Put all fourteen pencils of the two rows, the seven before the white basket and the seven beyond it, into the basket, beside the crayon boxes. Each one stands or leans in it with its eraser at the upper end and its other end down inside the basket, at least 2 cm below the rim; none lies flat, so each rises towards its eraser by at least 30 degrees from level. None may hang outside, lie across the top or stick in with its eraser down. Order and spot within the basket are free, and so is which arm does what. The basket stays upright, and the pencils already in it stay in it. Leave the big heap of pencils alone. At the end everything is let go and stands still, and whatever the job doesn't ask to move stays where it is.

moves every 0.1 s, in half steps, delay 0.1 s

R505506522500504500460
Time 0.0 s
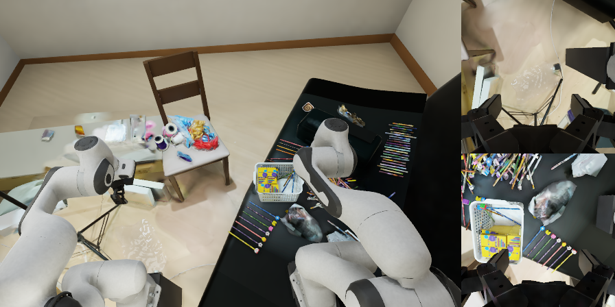C556 R570737375498600498505498400085e578650261 L385738362502600498506498400085e394651245

R511514545500506500460
R523528590501512502460
R529538620501516502460
R534540637501520502460
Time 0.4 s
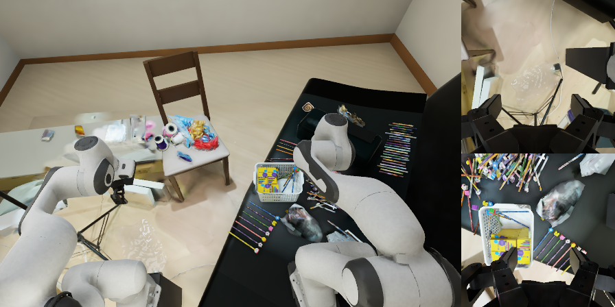C556 R574742391497600500496499400055e577646276 L385738362502600498506498400085e394651245

R530540637499520503463
R530540637501518502472
R532542636501518502480
R532548636501520502489
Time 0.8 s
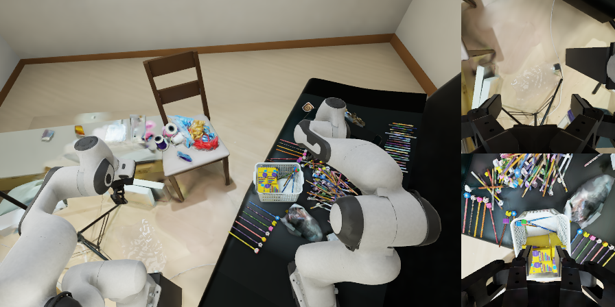C556 R581751418496600501482500402020e577644306 L385738362502600498506498400085e394651245

R531550635499520503500
R531552635499518503500
R531554635501518502500
R530558633501518502500
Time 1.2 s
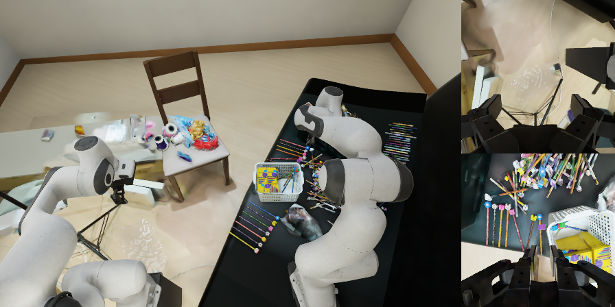C556 R587762446494600502469500405018e578654334 L385738362502600498506498400085e394651245

R529562631501518502500
R529562625499518503500
R527560621499516503500
R520544587499512503500
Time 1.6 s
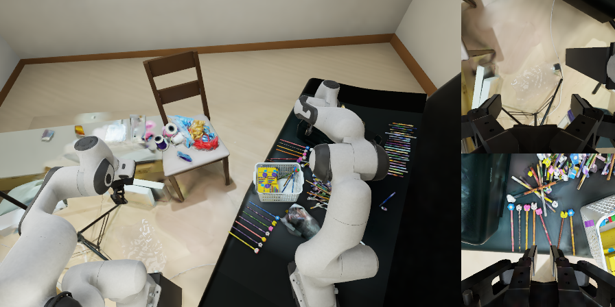C556 R593775470494600503457500410018e580670355 L385738362502600498506498400085e394651245

R513530562501508502500
R504508524
R501498508
hold
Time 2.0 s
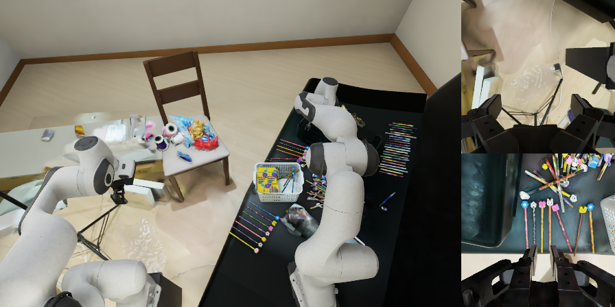C556 R595779478493600504454501411018e581679363 L385738362502600498506498400085e394651245

hold
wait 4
R500518500502500504500
R499536503502500506500
R501576506507500512500
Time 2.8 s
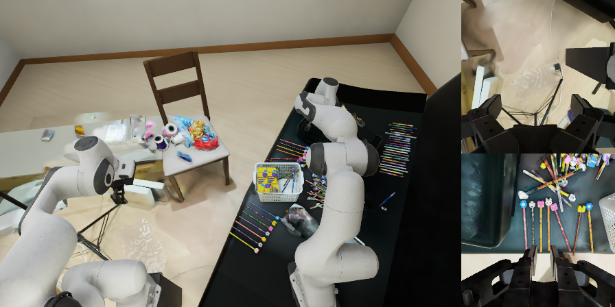C556 R595782478491599504453500412018e582681364 L385738362502600498506498400085e394651245

R498600510509500516500
R498618510510500519500
R498618512512500519500
R498618512511500517500
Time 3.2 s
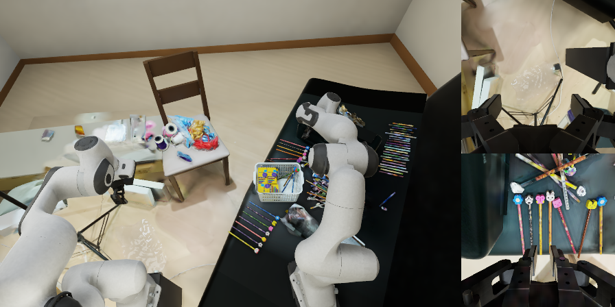C556 R594804479479597511453499412018e587691368 L385738362502600498506498400085e394651245

R501620508509500516500
R501612508507498512500
R503600507508500509500
R502568506505500507500
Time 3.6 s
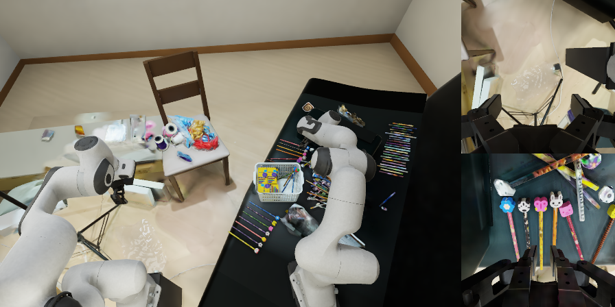C556 R595828479471594515453500412018e593704372 L385738362502600498506498400085e394651245

R500546504504500505500
R501514506
R500502504
hold
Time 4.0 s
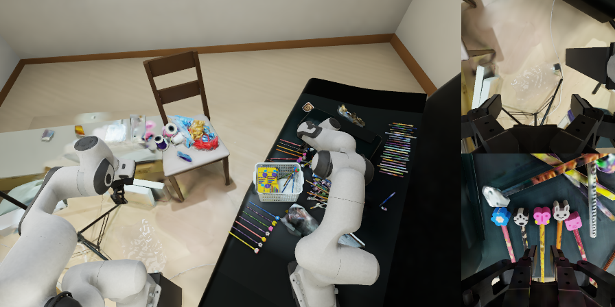C556 R595834480469594517452500412018e594711373 L385738362502600498506498400085e394651245

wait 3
R500506500
R501512502
R501514502
R501516502
R501514502
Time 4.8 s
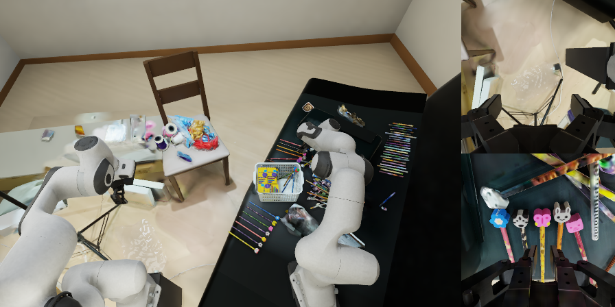C556 R595836480469593517453500412018e594712373 L385738362502600498506498400085e394651245

R501512502
R501514502
R501514502
R501514502
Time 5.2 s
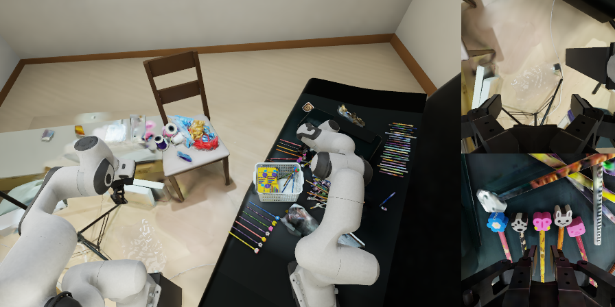C556 R595838479469593517453500412018e594714373 L385738362502600498506498400085e394651245

R502514504
R502514504
R501514502
R502514499
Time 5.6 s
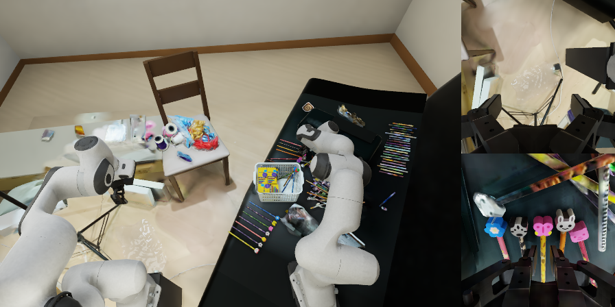C556 R596841480469593517453500412018e595716374 L385738362502600498506498400085e394651245

R503510501
R501510502
R501512502
R500512500
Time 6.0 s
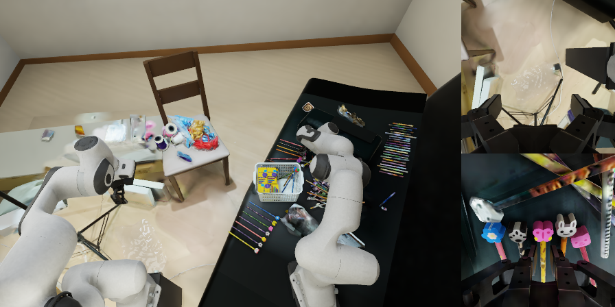C556 R596842480469593517452500412018e595718374 L385738362502600498506498400085e394651245

R500500500
R500500500
hold
hold
R500500500500500500482
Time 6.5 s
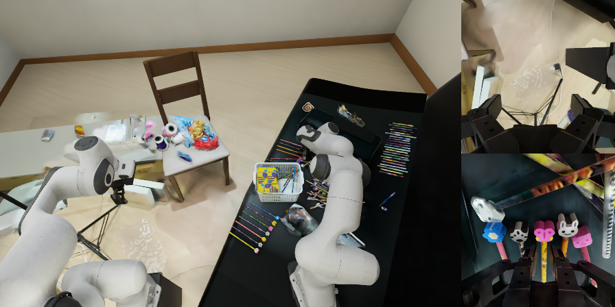C556 R596842480469593517453500412018e595718374 L385738362502600498506498400085e394651245

R500500500500500500482
R500500500500500500485
R500500500500500500493
R500500500500500500493
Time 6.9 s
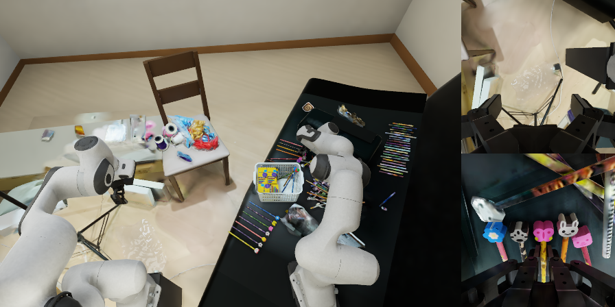C556 R596842480469593517453500412007e595716374 L385738362502600498506498400085e394651245

R500500500500500500493
R498478501
R496458502
R493412494498500494493
R493386488493500490493
R490372465486500478493
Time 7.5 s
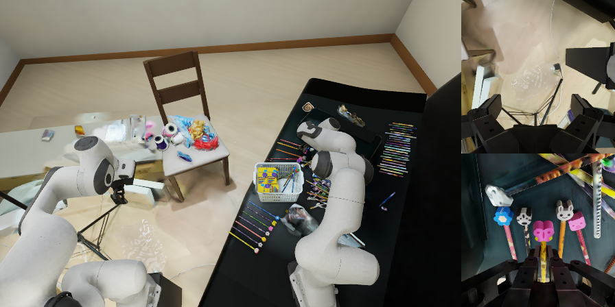C556 R595827480472594516453501412007e592705372 L385738362502600498506498400085e394651245

R488374451483500470493
R479388431481502467493
R472392423482502468493
R466404410483502470493
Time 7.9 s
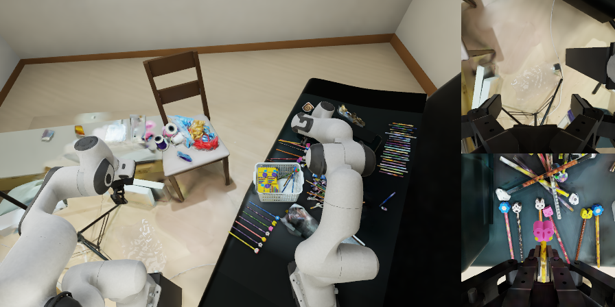C556 R591803468492600504453500412007e580682363 L385738362502600498506498400085e394651245

R462410405486502471493
R452426397487502475493
R448432392488502477493
R444442389491500480493
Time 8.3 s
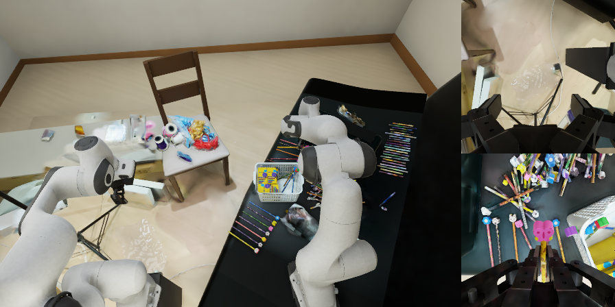C556 R581787448510599494453499412007e570664349 L385738362502600498506498400085e394651245

R444446389492500482493
R444456393493502483493
R446460399492502486493
R461472429495500489493
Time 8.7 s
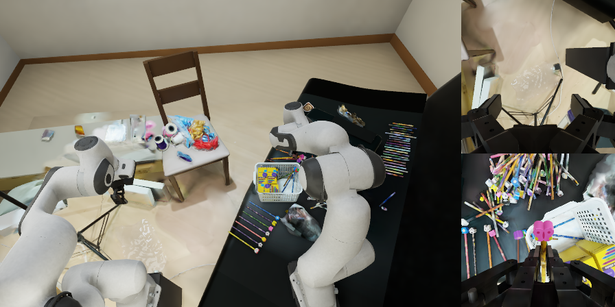C556 R569777426522597488453500412007e566653334 L385738362502600498506498400085e394651245

R474480450497500493493
R492492482
R499498494
hold
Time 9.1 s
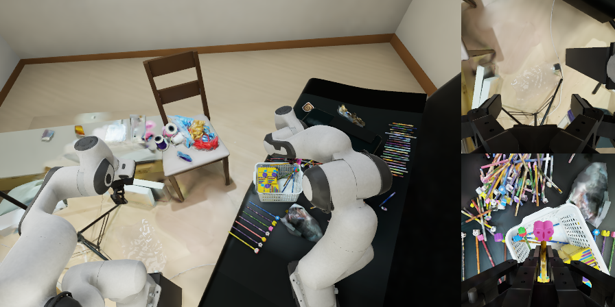C556 R566775420525596486453500412007e566650328 L385738362502600498506498400085e394651245

hold
hold
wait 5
R506496498493500494493
R513492495486500488493
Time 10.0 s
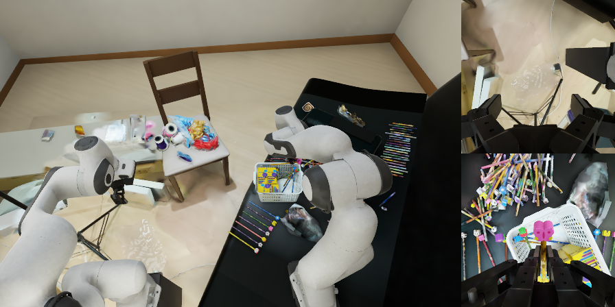C556 R566774419526596486453499412007e565651330 L385738362502600498506498400085e394651245

R527484493474498474493
R536482493464496465493
R538500493459496459493
R533520497458496462493
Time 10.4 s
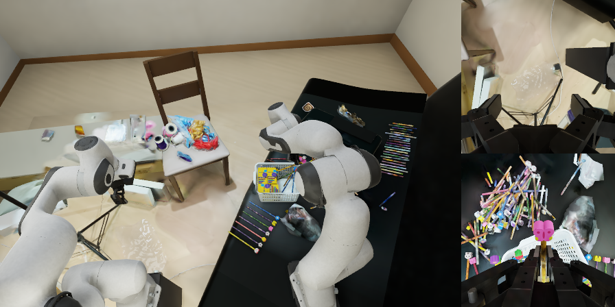C556 R573771417546582465454489412007e561657337 L385738362502600498506498400085e394651245

R514574498474496474493
R493610505489498489493
R480628504
R479624502
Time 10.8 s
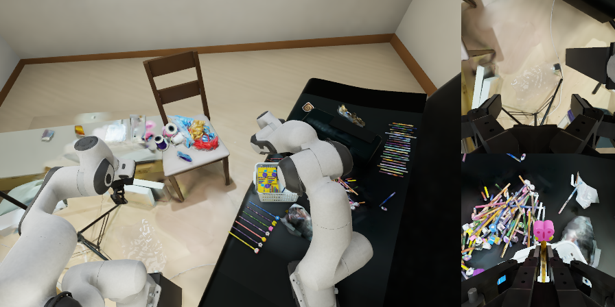C556 R573791416556571457454483413007e553670351 L385738362502600498506498400085e394651245

R482598508
R485578506
R491544504
R493530503
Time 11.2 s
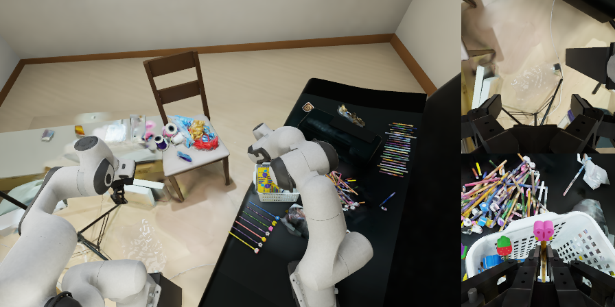C556 R570808417556571457454484413007e549679358 L385738362502600498506498400085e394651245

R498518501501502502514
R498514501501502502511
R498508501500502500511
R497506499
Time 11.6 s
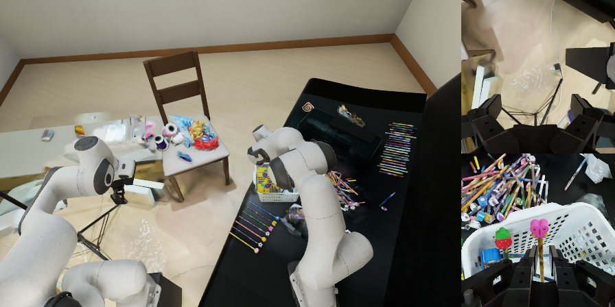C556 R570810417555571457453484413018e549681359 L385738362502600498506498400085e394651245

R497504499
hold
hold
R488486507
R477472516
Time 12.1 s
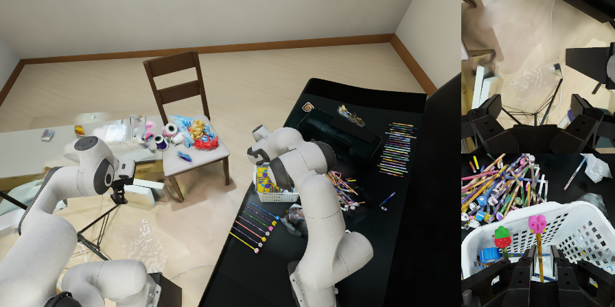C556 R570810417555571457453484413018e549680358 L385738362502600498506498400085e394651245

R486436534505498507500
R507410543511496511500
R546428574525494522500
R566468600534490529500
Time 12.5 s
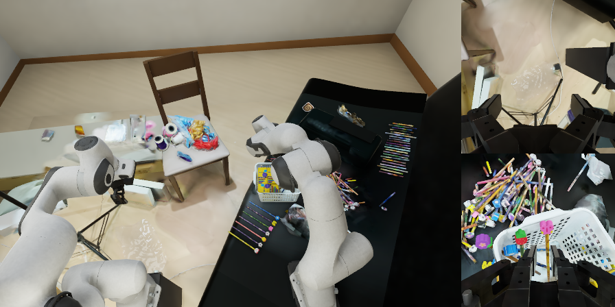C556 R570794428550579465456488411018e553675356 L385738362502600498506498400085e394651245

R575508616540488533500
R571510611538488534500
R558510612541486535500
R557520613541486535500
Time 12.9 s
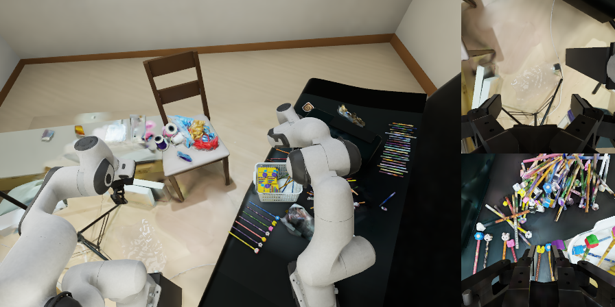C556 R585794453531595495465506407018e566673357 L385738362502600498506498400085e394651245

R554552607542488537500
R549572605542488537500
R539590597539488536500
R528600586538488534500
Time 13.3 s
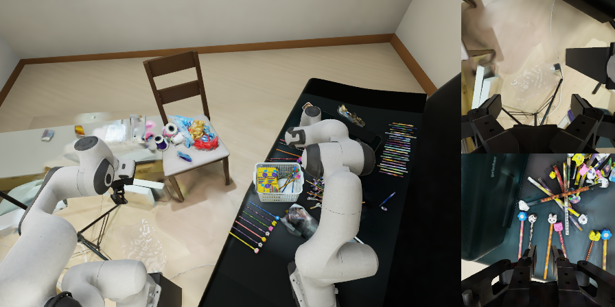C556 R596807474506597525469526409018e582683364 L385738362502600498506498400085e394651245

R515606572532490530500
R513606562531490526500
R503578542520492517500
R501548532516496513500
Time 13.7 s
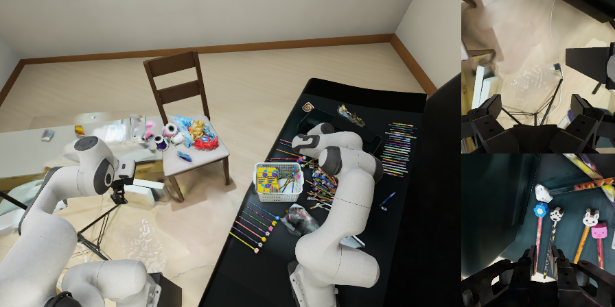C556 R600829485487589544468538413018e599703370 L385738362502600498506498400085e394651245

R495514515507498506500
R493498509
hold
hold
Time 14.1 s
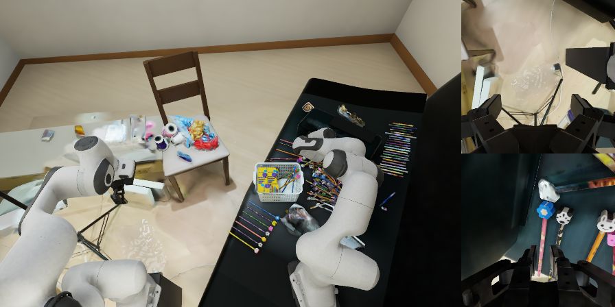C556 R599830487485587546468540414018e603711370 L385738362502600498506498400085e394651245

hold
R504514505500500500495
R506530508499500498495
R511546515
R510550518
R506530515
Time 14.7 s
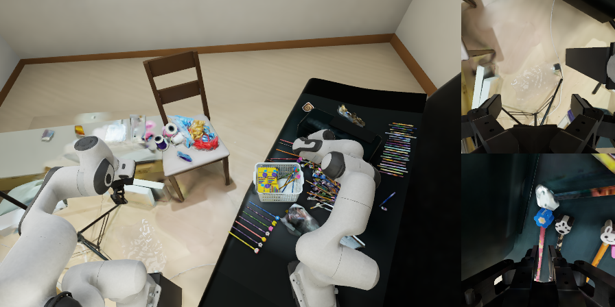C556 R601838489485588546468540414013e603716371 L385738362502600498506498400085e394651245

R507514510
R502504506
R500508504
R500510504
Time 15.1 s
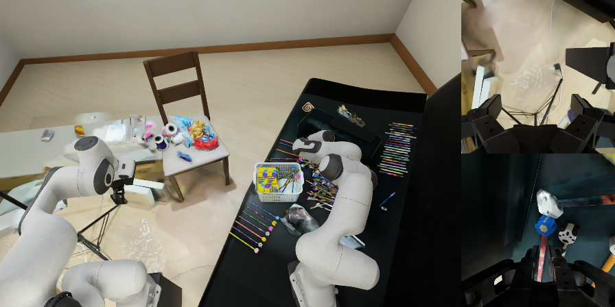C556 R602840490485588546468540414013e603720372 L385738362502600498506498400085e394651245

R502508504
R502504504500498500487
R501504502500498500487
R501504502500500500490
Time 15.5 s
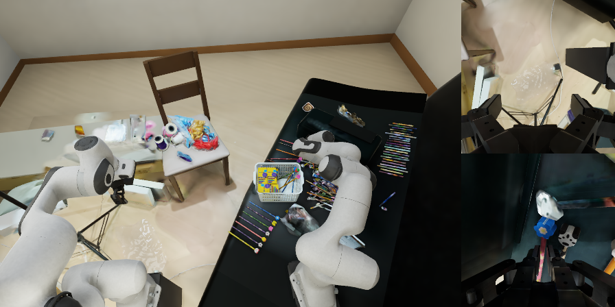C556 R602841491485588546469540414006e602721372 L385738362502600498506498400085e394651245

R500504500500500500494
R500504500500500500494
R500504500500500500494
R500504500
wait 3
R495484493
R490464487
R481420467497500497494
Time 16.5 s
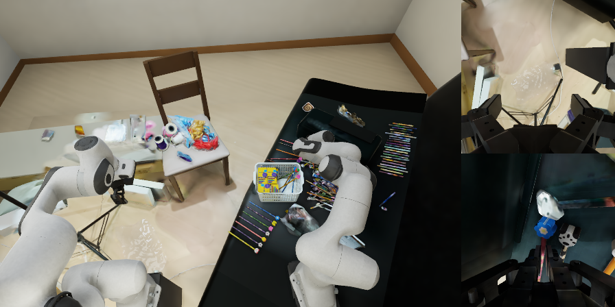C556 R601838490485588546469540414006e602716371 L385738362502600498506498400085e394651245

R478390453494500496494
R480374437487500490494
R482376432484498487494
R476386423480498483494
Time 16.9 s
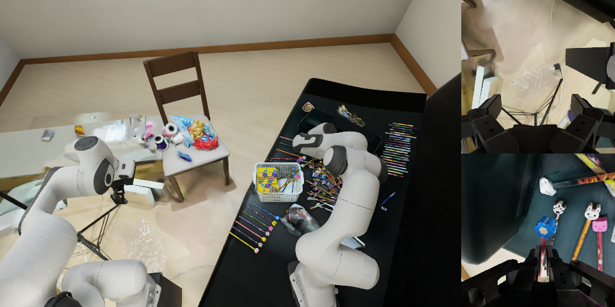C556 R597815480490591539473535410006e597692365 L385738362502600498506498400085e394651245

R467390418479498481494
R461402408478500479494
R455408404478500479494
R448420398478498479494
